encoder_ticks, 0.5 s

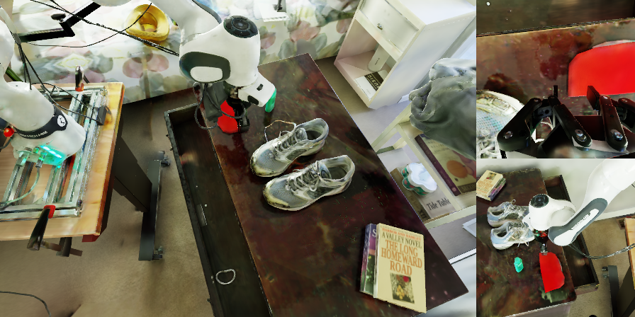R joints 1 25 -1 -118 0 143 -10, 592 3 47, 1 0 -100, -18 98 0, 49. Camera 568 -474 731, 2 46 -89, 100 -4 -1
2061,2331,2035,702,2051,3678,1937,49

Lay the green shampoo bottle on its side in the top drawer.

2189,2227,1962,573,1928,3890,2240,76
